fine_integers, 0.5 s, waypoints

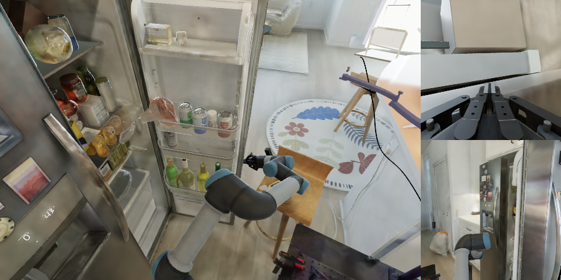R 597 -511 730, 69 52 -50, -40 -30 -87, 1. Camera -199 1 1797, 68 -25 -69, -34 -94 0
59703,-51058,73038,-19191,9517,-5510,145

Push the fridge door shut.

47739,-43672,73135,-19740,7875,-4572,40
